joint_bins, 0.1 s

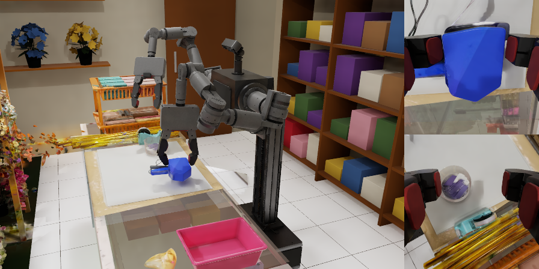R joints -96 -51 -80 93 -15 70 -55, 520 -274 266, 25 44 -86, 86 -50 0, 106. L joints -15 87 -17 -82 -99 107 15, 469 175 94, 7 -2 -100, -98 18 -7, 84. Torso joints 572. Base. Head 0 50. Camera 911 1747 832, -32 -88 -34, -94 34 0

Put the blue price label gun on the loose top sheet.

128 128 128 128 128 128 128 255 132 141 124 134 131 127 135 159 128 128 128 128 128 128
